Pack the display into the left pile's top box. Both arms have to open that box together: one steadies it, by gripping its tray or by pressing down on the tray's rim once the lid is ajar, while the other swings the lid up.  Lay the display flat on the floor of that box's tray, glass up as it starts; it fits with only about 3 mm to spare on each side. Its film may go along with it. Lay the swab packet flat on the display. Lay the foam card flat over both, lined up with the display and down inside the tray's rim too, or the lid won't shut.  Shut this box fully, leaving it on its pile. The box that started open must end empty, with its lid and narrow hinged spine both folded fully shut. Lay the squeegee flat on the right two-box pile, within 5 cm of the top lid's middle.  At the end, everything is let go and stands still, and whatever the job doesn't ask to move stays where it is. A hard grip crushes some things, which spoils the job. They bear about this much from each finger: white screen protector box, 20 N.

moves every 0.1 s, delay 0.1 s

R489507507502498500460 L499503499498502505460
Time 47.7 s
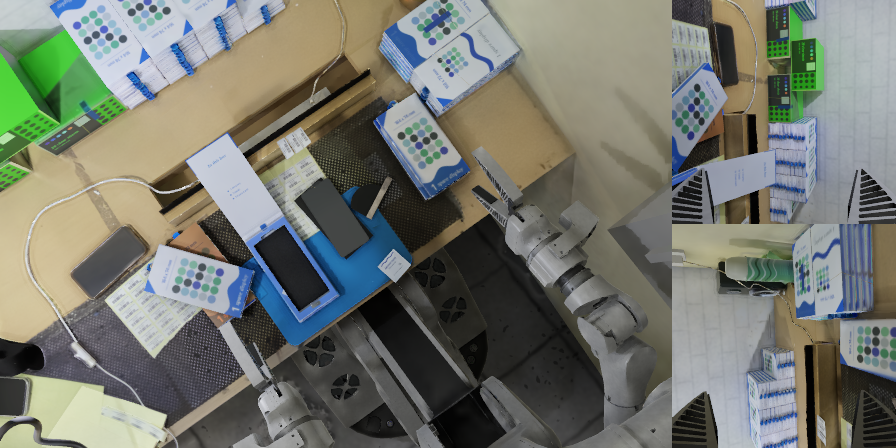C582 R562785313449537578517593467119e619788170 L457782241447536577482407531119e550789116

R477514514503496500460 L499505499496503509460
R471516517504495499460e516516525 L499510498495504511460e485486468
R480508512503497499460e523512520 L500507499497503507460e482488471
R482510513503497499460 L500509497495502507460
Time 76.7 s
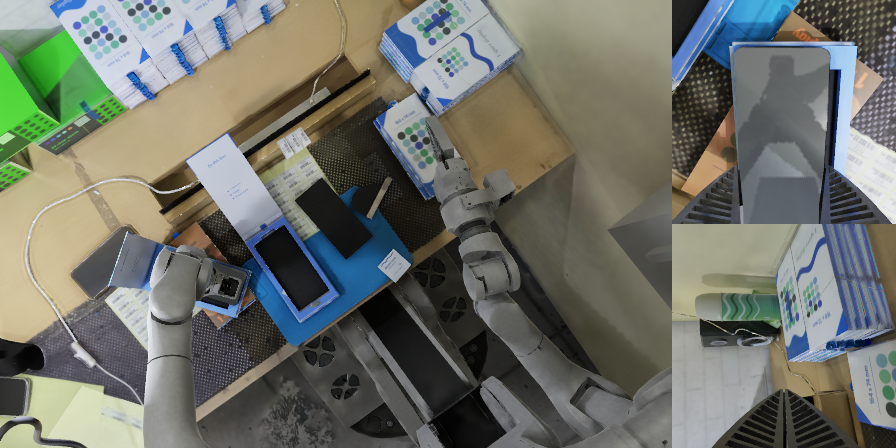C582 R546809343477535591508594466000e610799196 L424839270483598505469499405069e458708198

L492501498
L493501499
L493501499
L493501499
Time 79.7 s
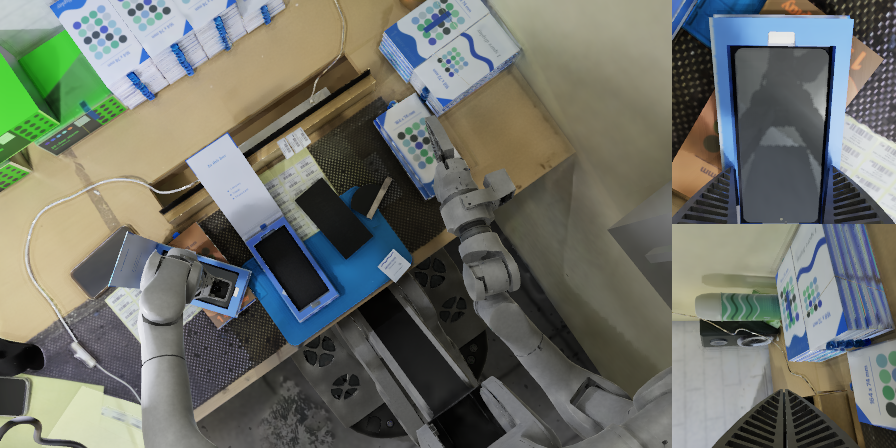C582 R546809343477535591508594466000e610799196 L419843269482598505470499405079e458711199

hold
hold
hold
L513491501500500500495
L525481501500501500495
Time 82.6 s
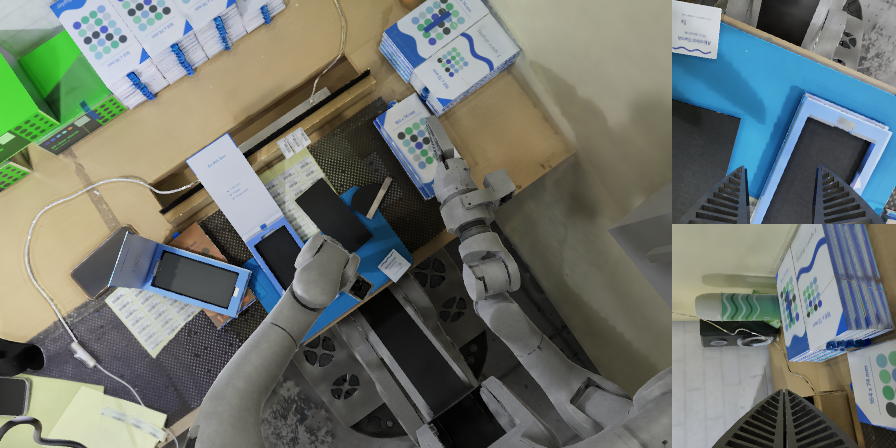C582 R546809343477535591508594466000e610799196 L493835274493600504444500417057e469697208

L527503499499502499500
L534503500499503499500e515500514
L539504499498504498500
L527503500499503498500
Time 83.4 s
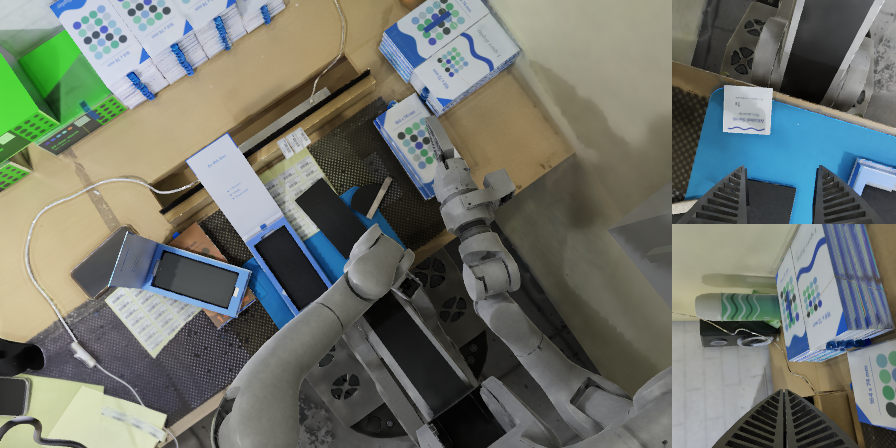C582 R546809343477535591508594466000e610799196 L517838275497600503436501423057e479699217

L518508499499502499500e514503510
L514511498e512504508
L511509499499502499500
L510508500
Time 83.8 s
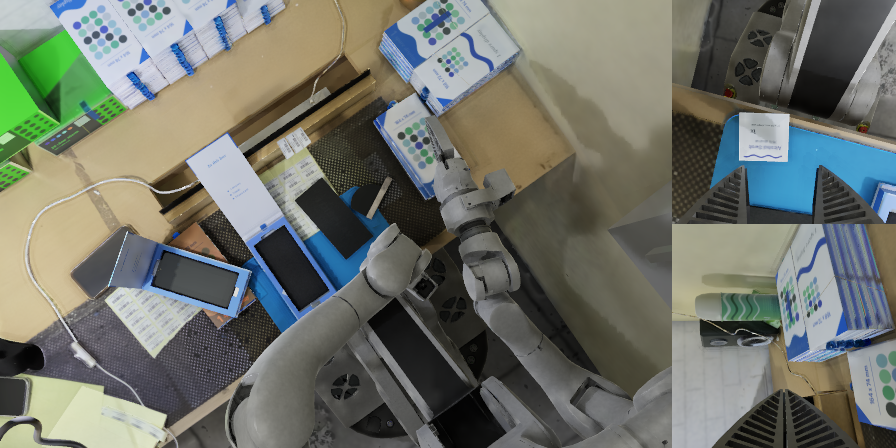C582 R546809343477535591508594466000e610799196 L524841274499600502434501425057e483701220

L509507500
L507506500
L506504501500501499500
L505504501
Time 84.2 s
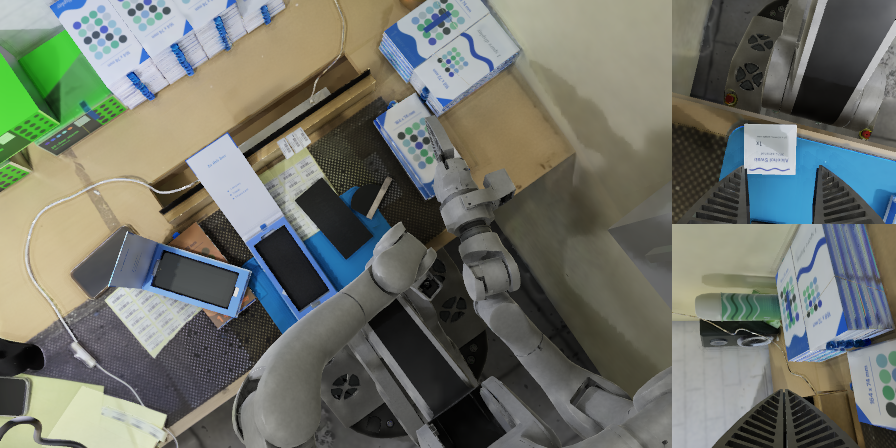C582 R546809343477535591508594466000e610799196 L527843274499600501433501426057e485703222

L505504500
L505504500
L504504501500501500500
L502502501
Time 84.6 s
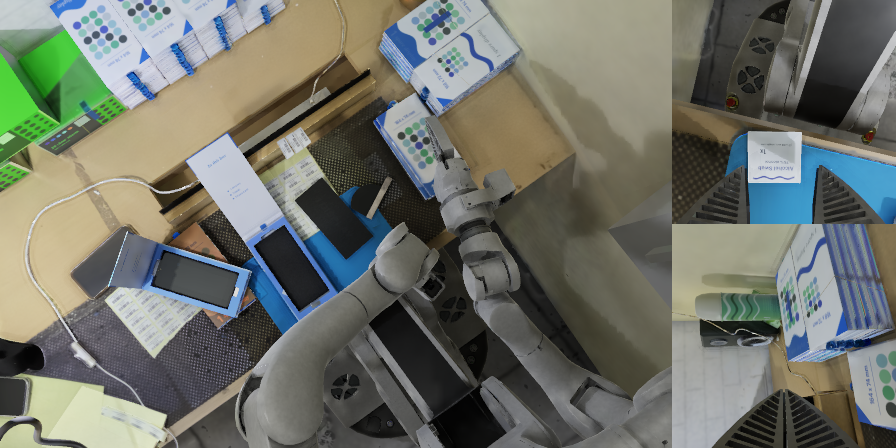C582 R546809343477535591508594466000e610799196 L528845274500600501433501426057e486704222

hold
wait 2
L504504500
L506506499
L506507499
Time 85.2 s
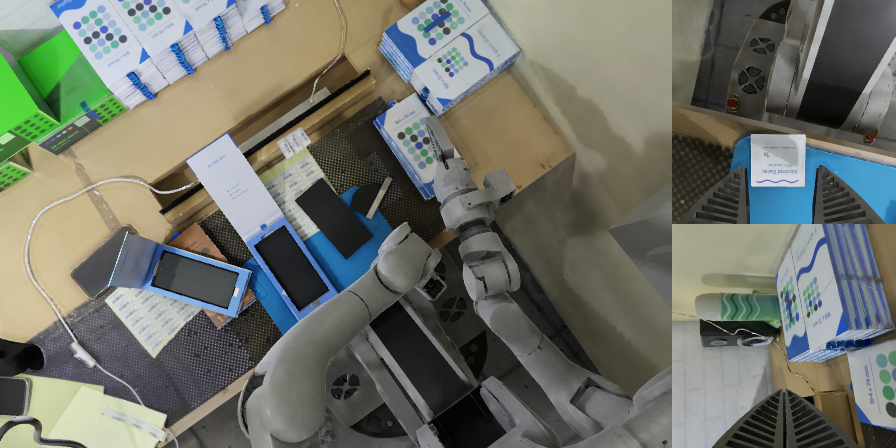C582 R546809343477535591508594466000e610799196 L530846274500600501432501427057e486705223

L504505500
L501505500
L499506500
L499505500
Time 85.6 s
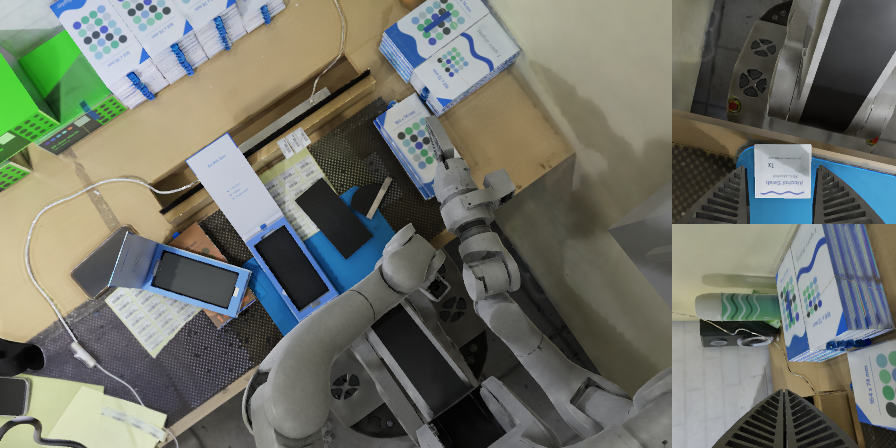C582 R546809343477535591508594466000e610799196 L531848274500600501432501427057e488706224

L499504500
L499505501
L499505501
L499503500
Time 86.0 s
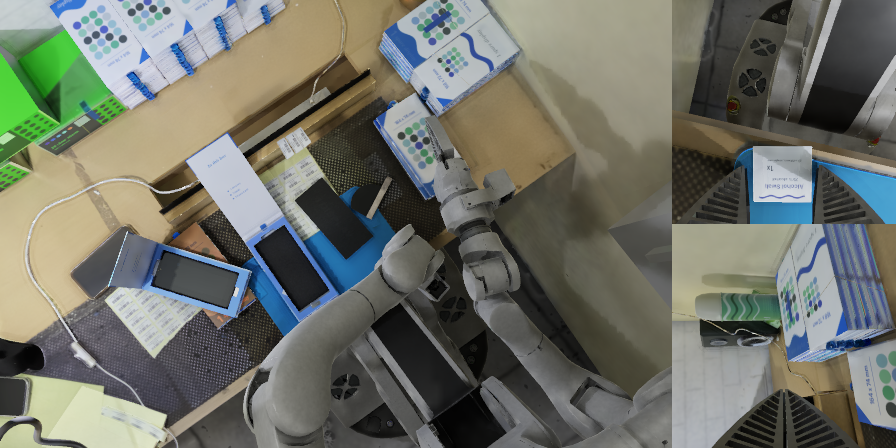C582 R546809343477535591508594466000e610799196 L531849274500600501432501427057e488707224

hold
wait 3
L499500500499500500495
L499500500499500500495
L499500501500500500495
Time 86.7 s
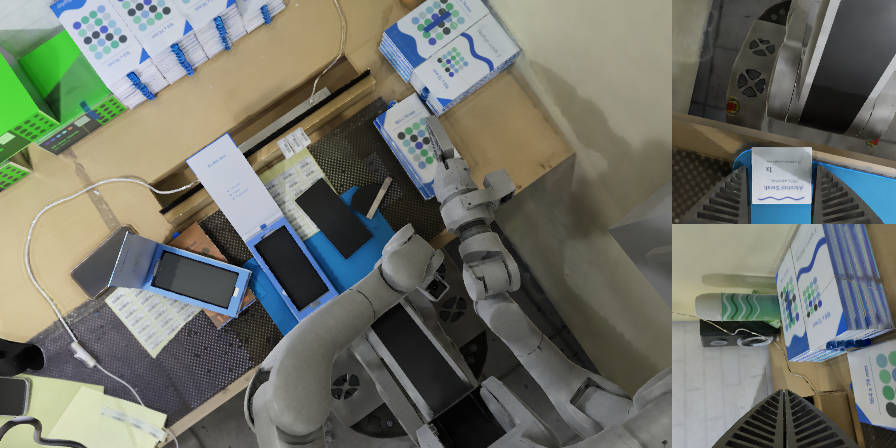C582 R546809343477535591508594466000e610799196 L531850274500600501432501427054e488708224

L500500501500500500495
L500500501500500500495
L500500502501500500495
hold
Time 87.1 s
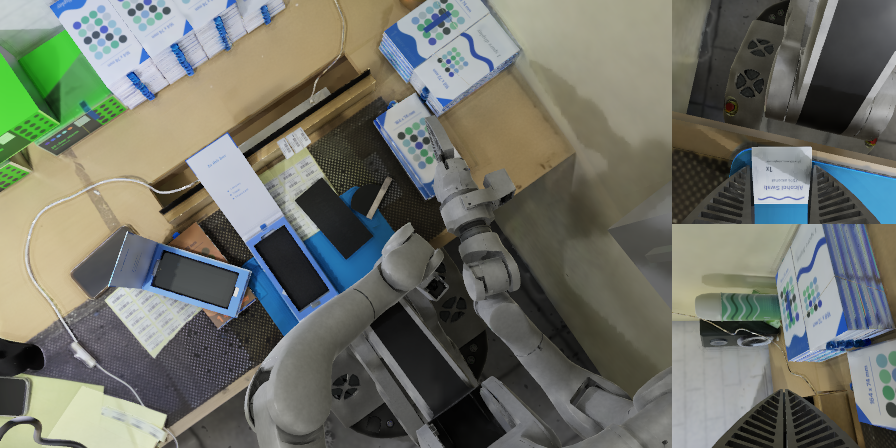C582 R546809343477535591508594466000e610799196 L531850274500600500432500427048e488708224

hold
L501500502500500500508
hold
hold
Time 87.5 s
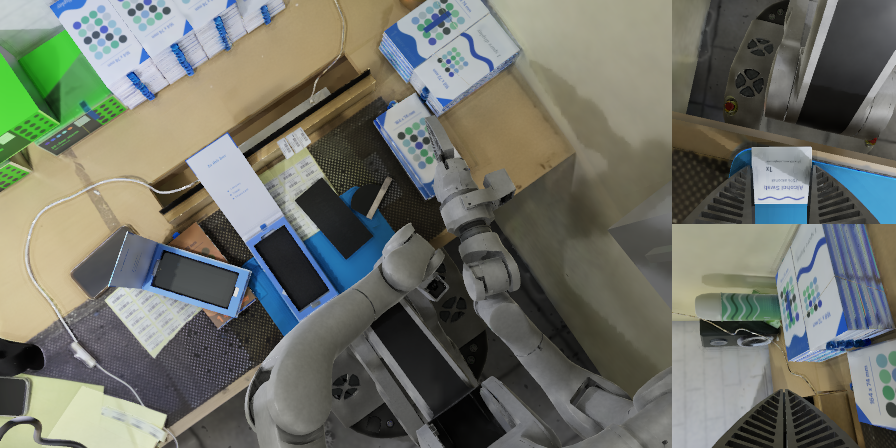C582 R546809343477535591508594466000e610799196 L531850274499600500432500427048e488708224

hold
hold
L500487501
L500473501
L495468500
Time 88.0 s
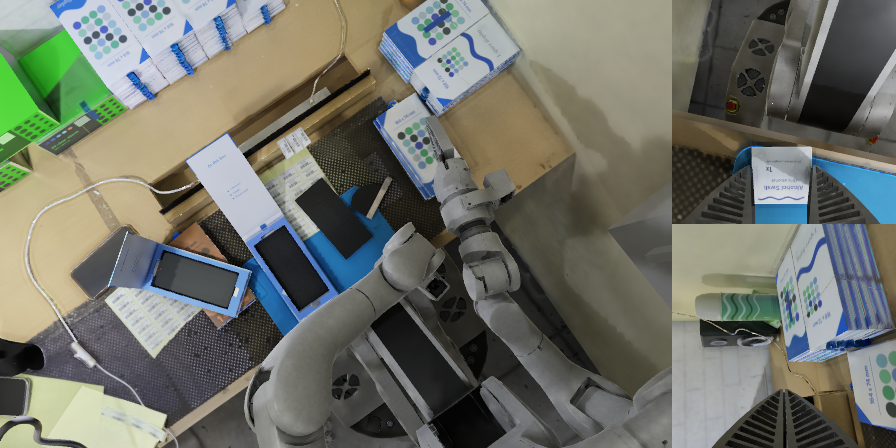C582 R546809343477535591508594466000e610799196 L531847274500600501431500427048e488706224

L489471499500501500500
L477482497500503500500
L467491496500504500500
L462496497500505501500
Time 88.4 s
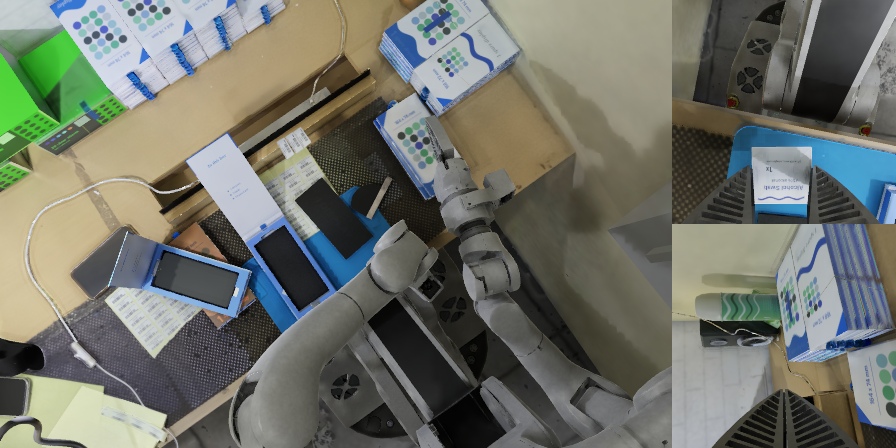C582 R546809343477535591508594466000e610799196 L525838274500600501430501429048e483699220

L464496498500505500500
L464497499500505500500
L463497499501505500500
L477498499
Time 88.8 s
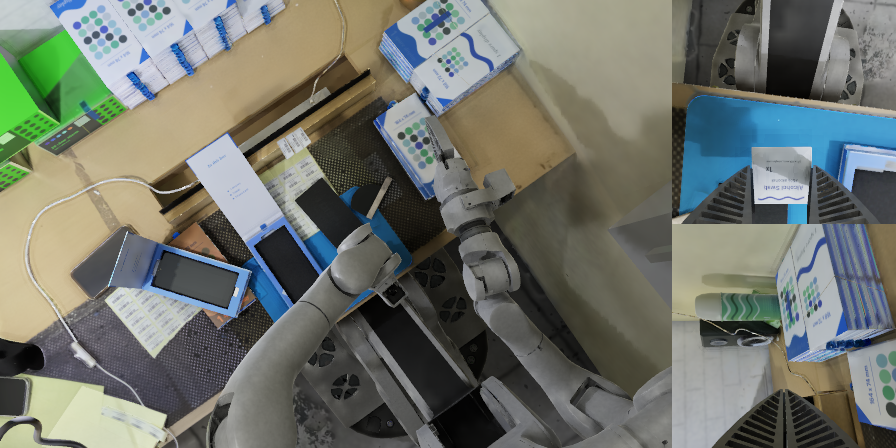C582 R546809343477535591508594466000e610799196 L510838273499600501424500435048e477698215

L476498499500503500500
L468498499500504500500
L462498499500504501500
L476497499
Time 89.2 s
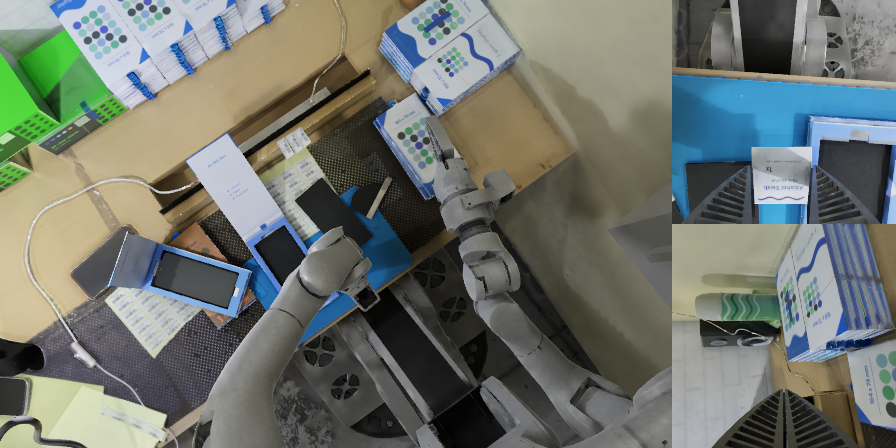C582 R546809343477535591508594466000e610799196 L498838272499600502421500439048e473697211

L477497499501503500500
L469498499501505500500
L462498498500505500500
L476498499
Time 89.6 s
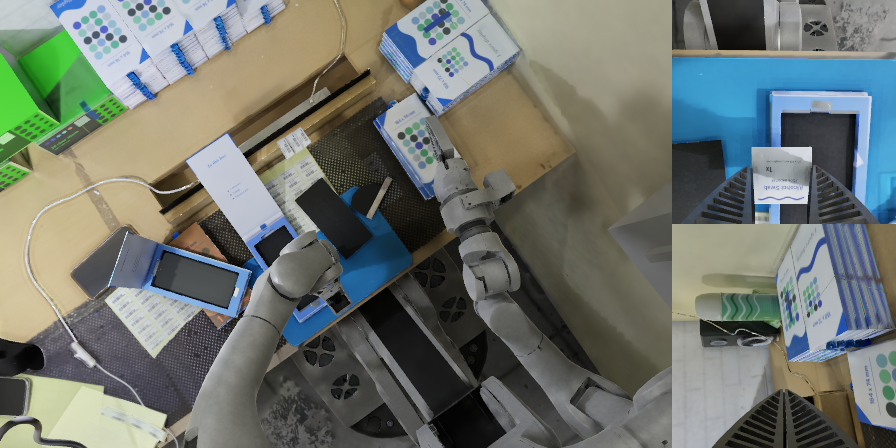C582 R546809343477535591508594466000e610799196 L487837272498600502417500444048e470697208

L476499498500503500500
L469499498500504500500
L463499496500504501500
L477499497
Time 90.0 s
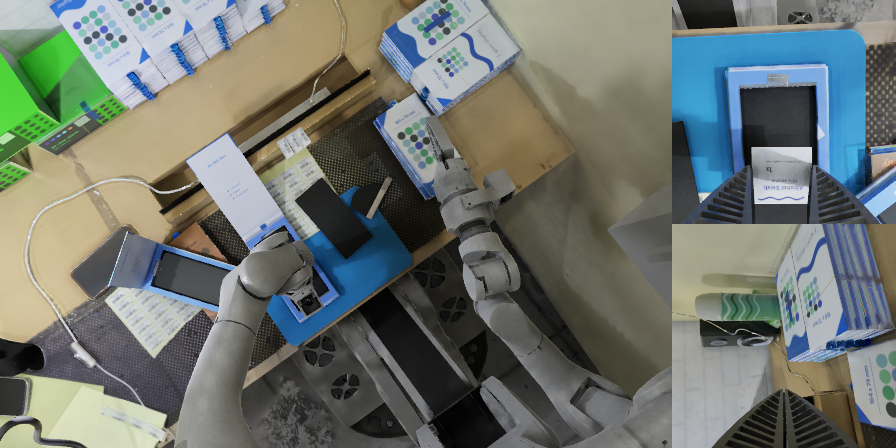C582 R546809343477535591508594466000e610799196 L475837271498600503414499449048e468698207

L478499497500503500500
L470500498500505500500
L463500496500505500500
L477500496
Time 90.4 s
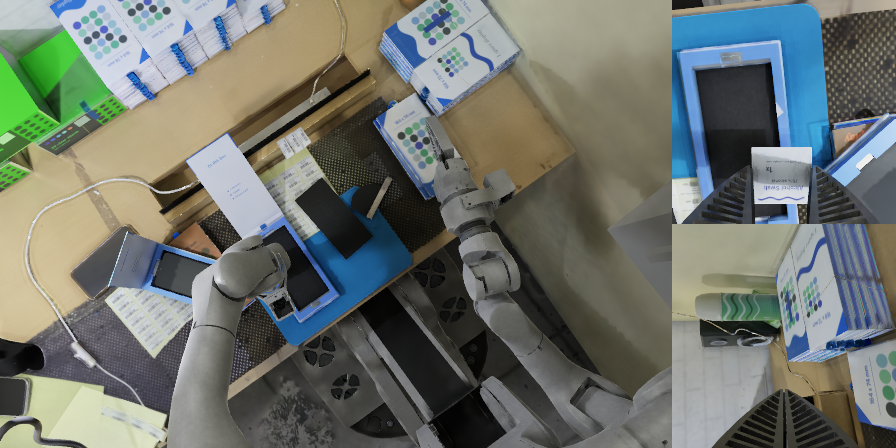C582 R546809343477535591508594466000e610799196 L463837271497600504411499454048e466699205

L477500496499502500500
L470500497500504500500
L465499497500505500500
L479500497500503500500
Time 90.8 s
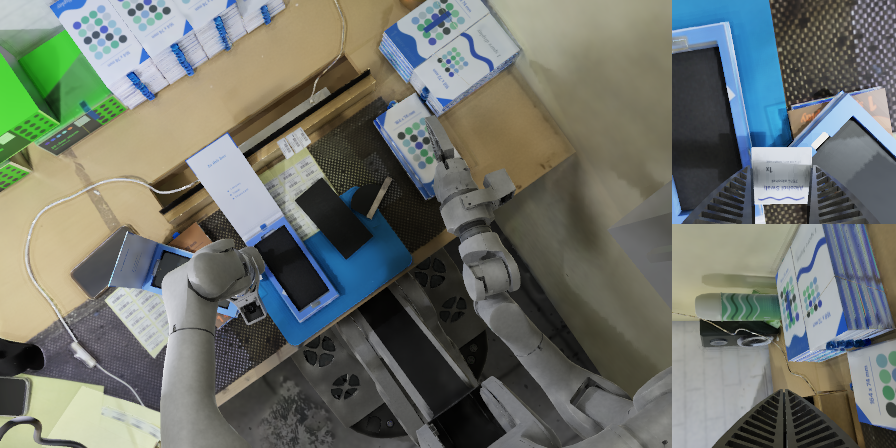C582 R546809343477535591508594466000e610799196 L451837270496600504409499459048e465701205

L479500497500503500500
L471499498500504500500
L465499496499504500500
L480500497
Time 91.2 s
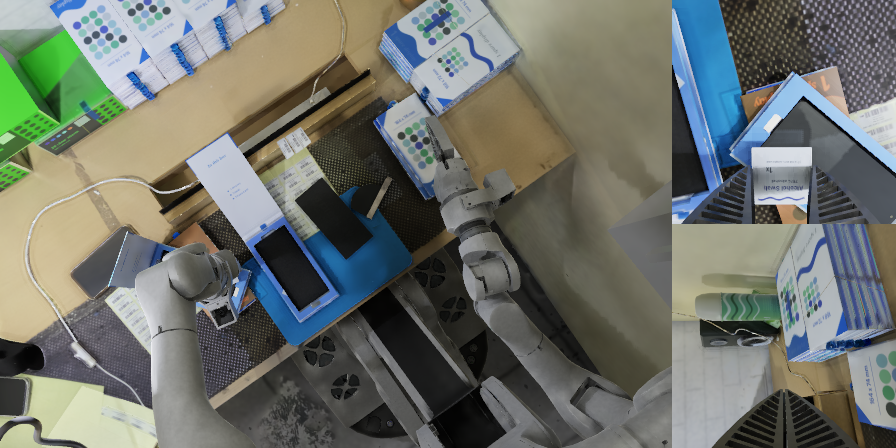C582 R546809343477535591508594466000e610799196 L439836269496600505407498464048e466704207

L482502498500503499500
L477502499500504500500
L478502498500503500500
L483502498500503500500
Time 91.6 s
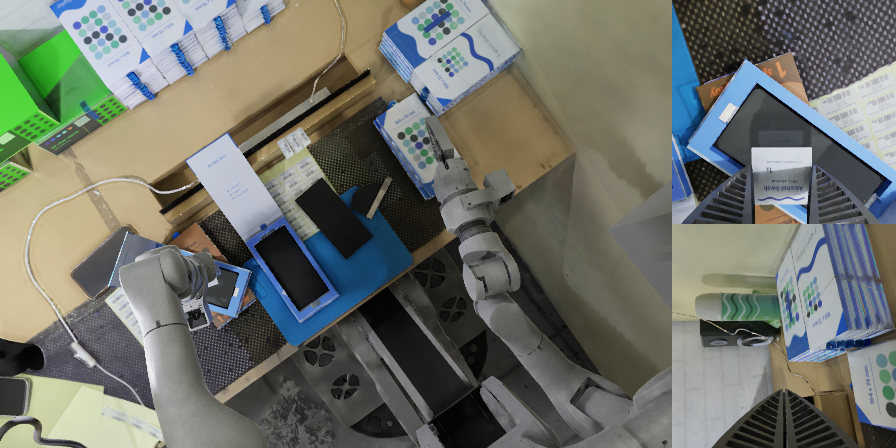C582 R546809343477535591508594466000e610799196 L430837269496600505405498469048e468707210

L490507499
L496510501
L499511500
L498509500
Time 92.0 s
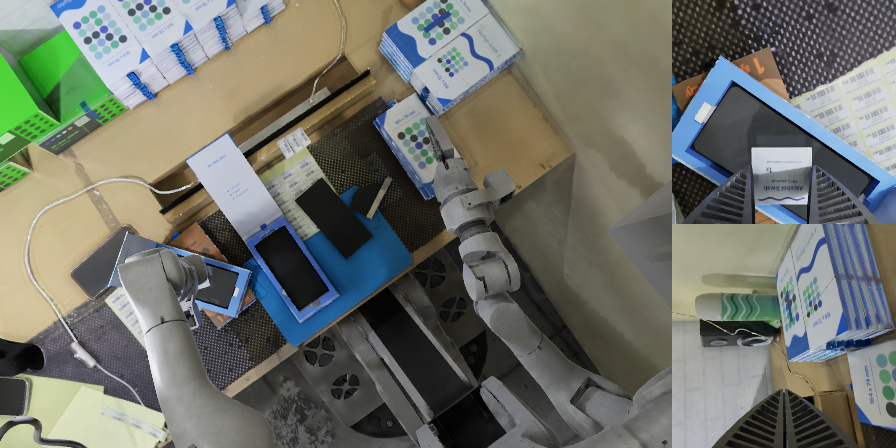C582 R546809343477535591508594466000e610799196 L426840268496600505404498471048e469711212

L499507500e507505507
L499505501e507503506
L501500508
L500502504
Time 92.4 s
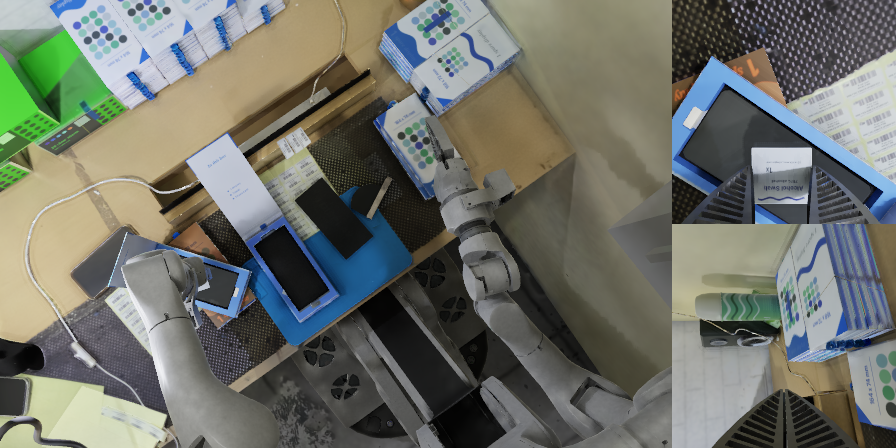C582 R546809343477535591508594466000e610799196 L425843268496600504404498471048e471713214

L501505501
L501505501
L500503501
hold
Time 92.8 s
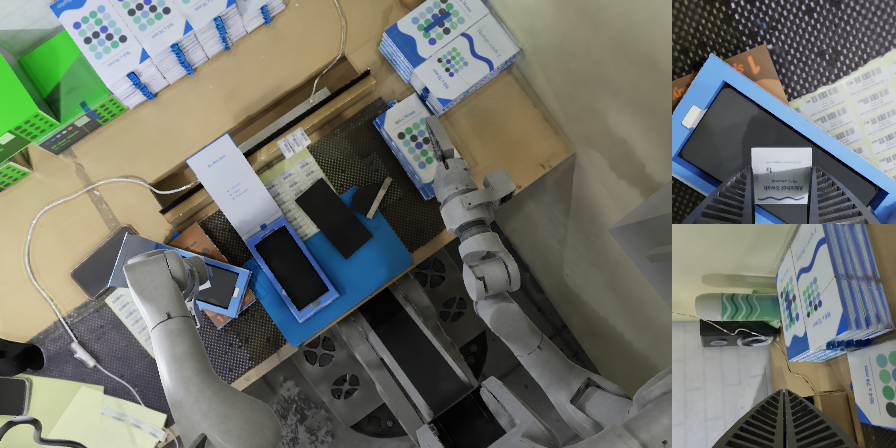C582 R546809343477535591508594466000e610799196 L425844268496600505404498471048e471714214

hold
hold
L500500501500500500514
L500500501500500500511
L501500500500500500505
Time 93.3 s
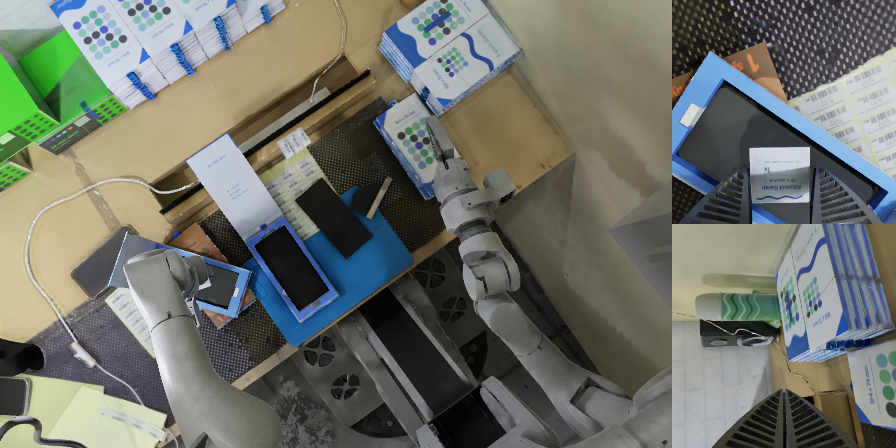C582 R546809343477535591508594466000e610799196 L425844268496600505404498471055e472714214

hold
hold
hold
hold
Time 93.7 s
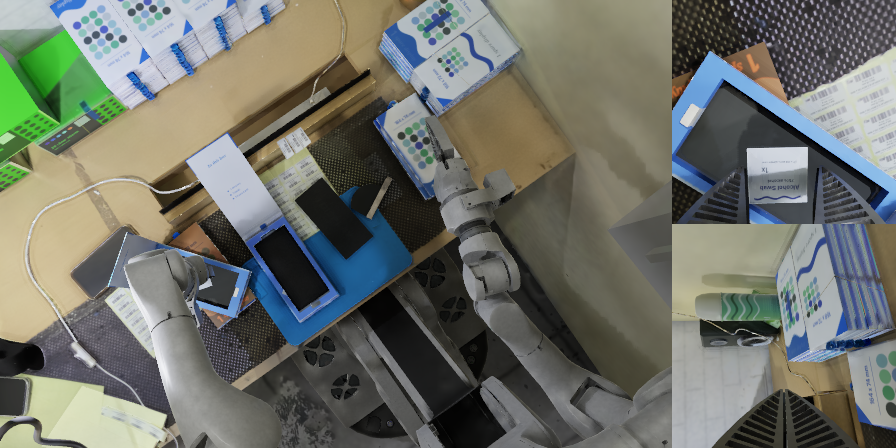C582 R546809343477535591508594466000e610799196 L425844268496600505404498471058e471714214

L508488504500499500527
L515477508500499500527
L523479513501498500514
L528488516501496500500
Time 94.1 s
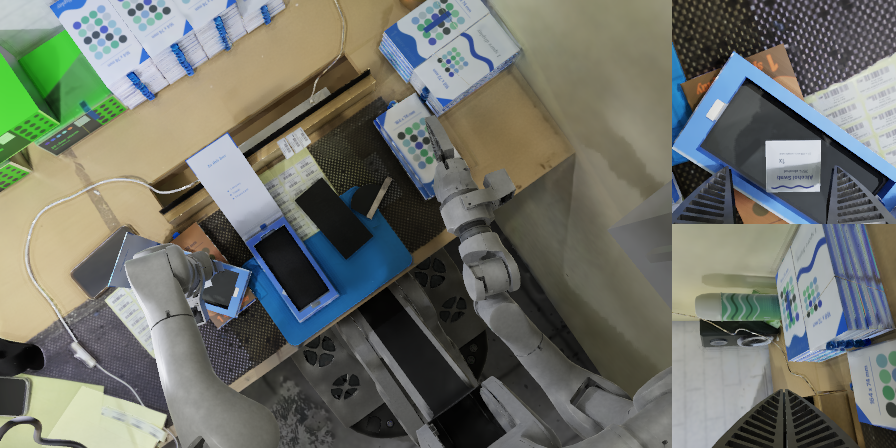C582 R546809343477535591508594466000e610799196 L430840271496600505405498470083e471710214

L530493515500495500500e506492504
L529494515500495500500
L529494518500495501500
L530495519501495501500
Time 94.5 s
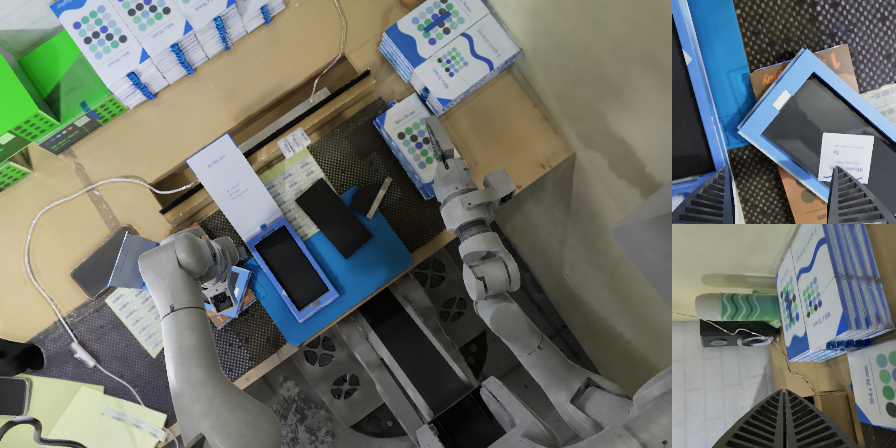C582 R546809343477535591508594466000e610799196 L443837276497600505408499462084e473707214

L519497513
L519497512501497500500
L526498516500495500500
L532498519500495501500
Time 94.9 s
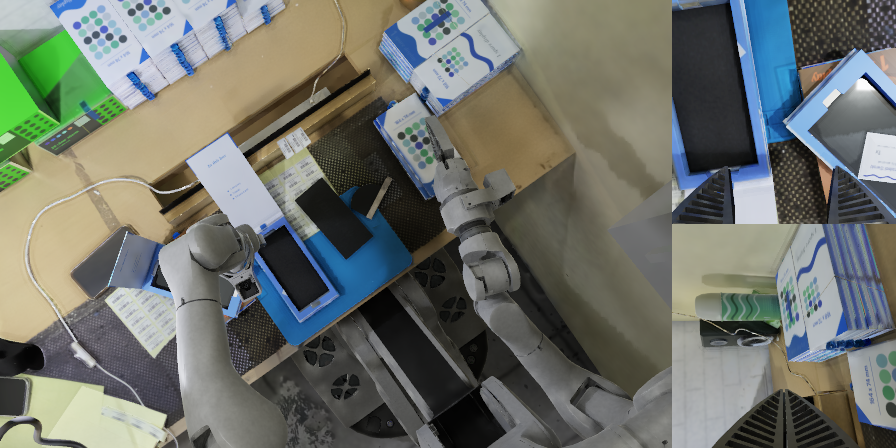C582 R546809343477535591508594466000e610799196 L453835282496600505410499456084e475705215

L519499512501497501500
L520501511501497500500
L525501516501495500500
L532502519501496500500
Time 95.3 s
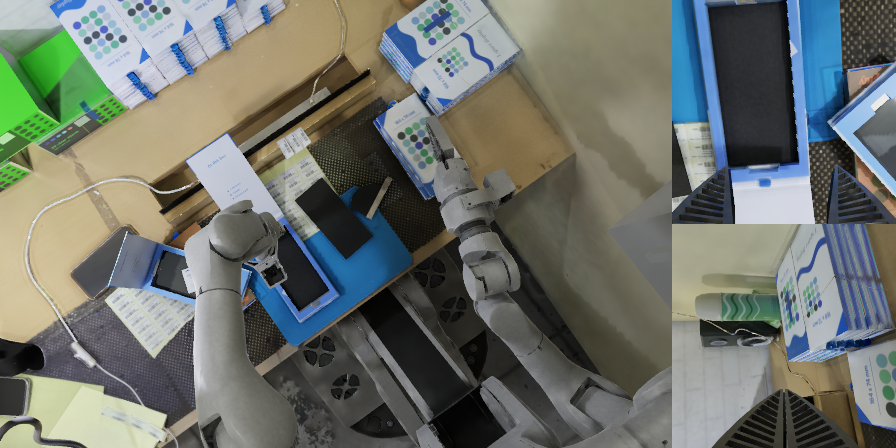C582 R546809343477535591508594466000e610799196 L462835287496600506413499450084e478705218

L520502511
L521503510500497501500
L527505514500495501500
L534506518500496500500
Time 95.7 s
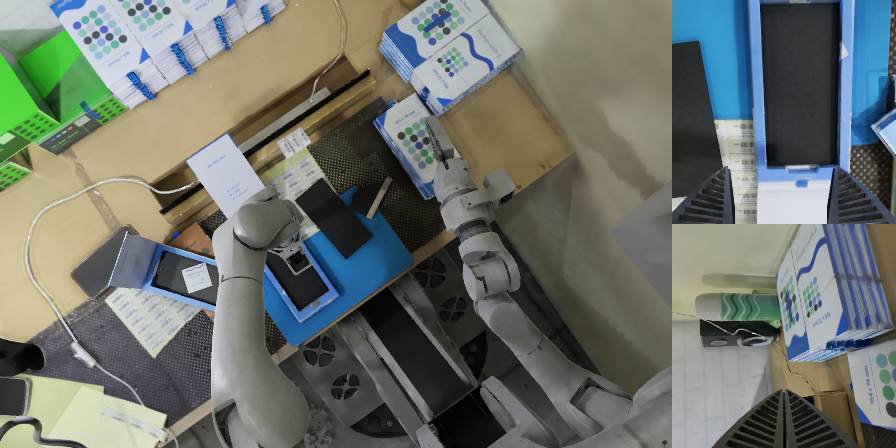C582 R546809343477535591508594466000e610799196 L472836293495600506416499446084e482706221

L520504511
L520505511501497500500
L525505514501495500500
L529506514500496500500
